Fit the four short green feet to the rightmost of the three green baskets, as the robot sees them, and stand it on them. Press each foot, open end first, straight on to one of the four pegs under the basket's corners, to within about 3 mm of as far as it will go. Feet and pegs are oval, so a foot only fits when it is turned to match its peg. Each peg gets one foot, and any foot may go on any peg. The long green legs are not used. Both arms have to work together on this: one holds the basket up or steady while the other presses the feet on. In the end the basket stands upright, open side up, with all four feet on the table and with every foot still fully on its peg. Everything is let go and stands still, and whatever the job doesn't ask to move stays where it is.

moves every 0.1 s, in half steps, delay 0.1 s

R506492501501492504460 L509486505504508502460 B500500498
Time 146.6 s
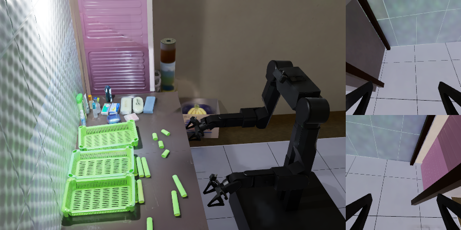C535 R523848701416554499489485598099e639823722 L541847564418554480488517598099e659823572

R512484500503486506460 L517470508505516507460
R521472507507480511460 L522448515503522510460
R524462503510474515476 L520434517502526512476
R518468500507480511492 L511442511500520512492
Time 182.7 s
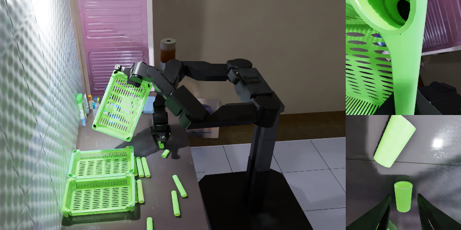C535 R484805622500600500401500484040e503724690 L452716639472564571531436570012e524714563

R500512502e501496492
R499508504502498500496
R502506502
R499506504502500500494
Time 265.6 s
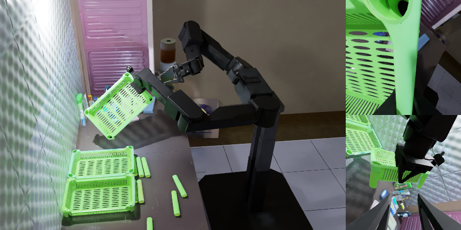C535 R486722651407525473466414538040e530686736 L459740651483579559575471559013e521719568

R507482523 L489576491473518519490e497496512
R509482521 L486578484469518518490
R506490515e521486513 L484572482472516517490
R503494510e514486504 L480576481472514517490
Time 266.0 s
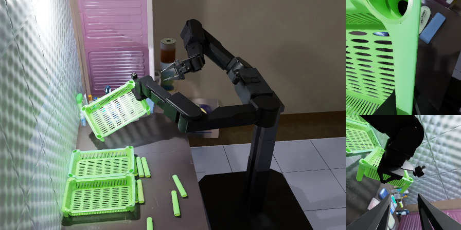C535 R488718654407524472466414539040e532685739 L458754650479586547586493550013e520720569

R499500508 L486556486481508510490
R499508508 L486554484481506508490
R497508506 L480560479476510513490
R497508506 L486548482481506508490
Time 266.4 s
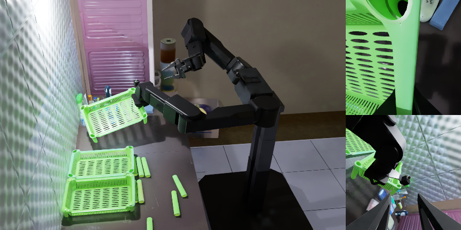C535 R488718654407524473466414539040e534684739 L456766648476590536591508541013e519721572

R499504506 L486556482479504505490
R499502504 L483566478472508511490
L486546484481504506490
L490550487482504502490
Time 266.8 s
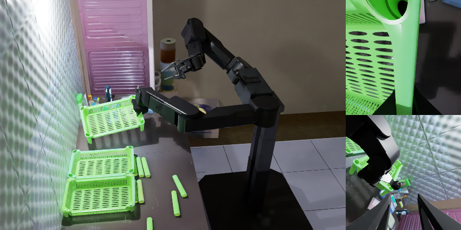C535 R488719654407525473466414539040e534684739 L455777646473593525593517533013e518723575

L482554480475504507490
L481562477469504506490
L488562482470504500490
L486554484468502498490
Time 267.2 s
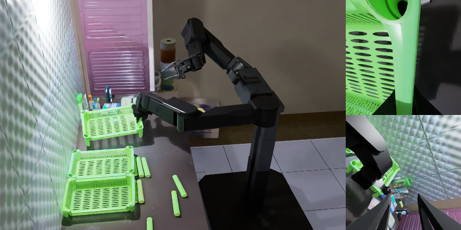C535 R488719655407525473466415539040e534684739 L454787644472595511594524524013e517725582

L484544482468500498490
L482536484478498499490
L482532482488496500490
L485522478492494501490
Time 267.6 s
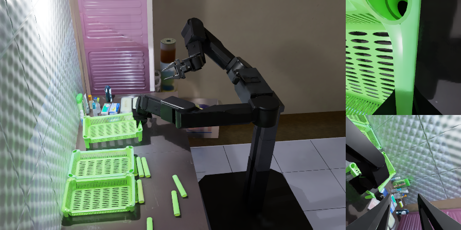C535 R488719655407525473466415539040e534684740 L454794644475597498595525518013e516727589

L487518478494496501490
L488514486
L489516489
L491514489
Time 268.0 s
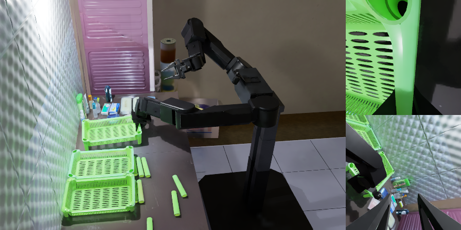C535 R488719655407525473466415539040e534684740 L453797643475597497595525519013e515728590

L492512487
L490512487
L490516487
L490516487
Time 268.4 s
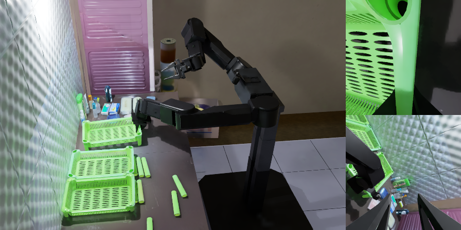C535 R488718655407525473466415539040e534684740 L452800643475597497595525518013e515729591

L492510487
L494508487
L494508487
L494508487
L494508487
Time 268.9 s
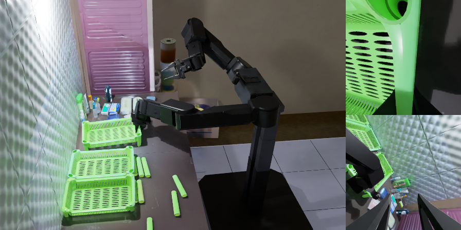C535 R488718655407525473466415539040e534684740 L452800642474597497595526519013e515730591

L495506489
L497506494
L499506496
L501504494
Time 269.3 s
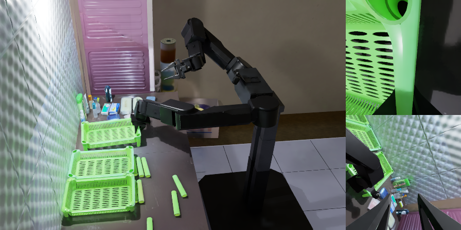C535 R488718655407525473466415539040e534684740 L451800642474597497595526519013e515730591

L501506494
L501506496
L501504496
L501504496
L501504496
L501504496
L501504496
L501504496
L501504496498498500529
L501504496498498500529
L502502502502500498524
L499488506504500501505
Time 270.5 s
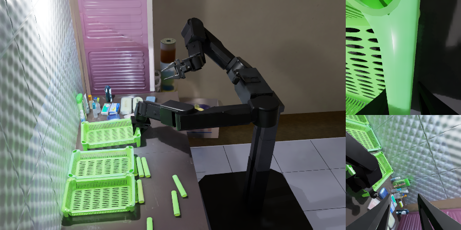C535 R488718655407525473466415539040e534684740 L452803640475597494595526519040e515731591

L497486506
L498488504
L499488504
L505462505
L512438503
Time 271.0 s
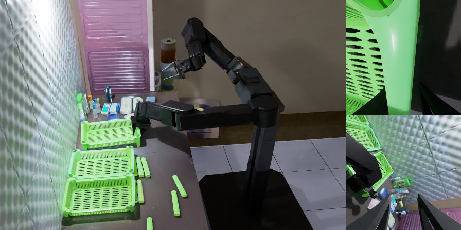C535 R488718655407525473466415539040e534684740 L452801641475597494595526520040e515729591

L521406509
L525394495
L515430490
L505472493
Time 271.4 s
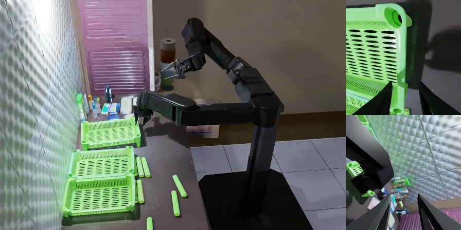C535 R488718655407525473466415539040e534684740 L455783643473596495594527519040e516722588

L505506493
L505510493
L503510490
L503510492
L503510490
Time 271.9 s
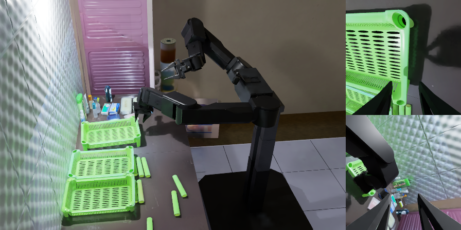C535 R488719655407525473466415539040e534684740 L456782643473596495594527519040e517720587

L501506492
L501504494
hold
hold
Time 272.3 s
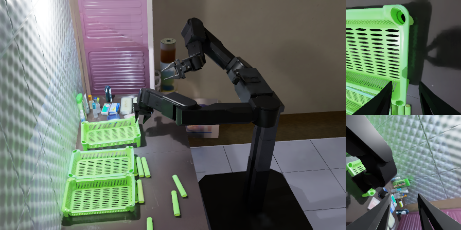C535 R488719655407525473466415539040e534684740 L456783642474596495595527519040e517720586

hold
hold
hold
hold
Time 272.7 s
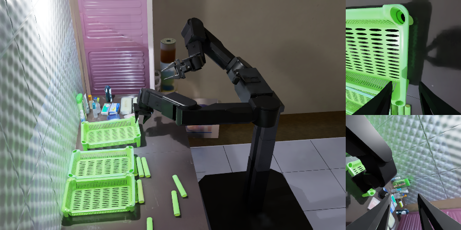C535 R488719655407525473466415539040e534684740 L456784642474596495595526519040e517721586

hold
hold
hold
hold
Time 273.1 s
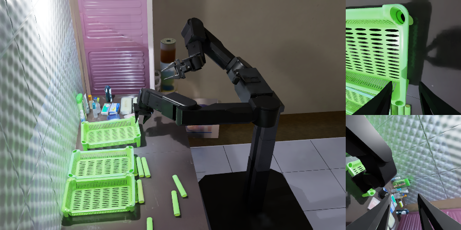C535 R488719655407525473466415539040e534684740 L456784642474596495595526519040e517721586

hold
hold
hold
hold
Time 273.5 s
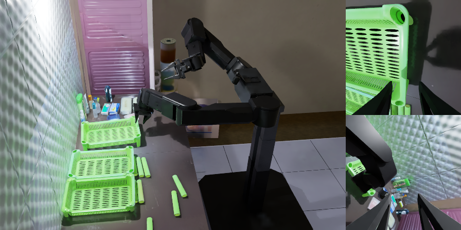C535 R488719655407525473466415539040e534684740 L456784642474596495595526519040e517721586

done
